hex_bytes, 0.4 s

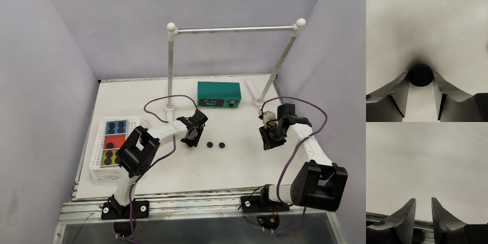R 383 828 362, -8 97 23, 95 1 31, 22. L 30 910 420, 14 94 31, 92 -1 -39, 28. Camera 926, -1 86 52, 100 1 0

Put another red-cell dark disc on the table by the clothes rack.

800800800800800800C2D8037FC7F9800800800C56
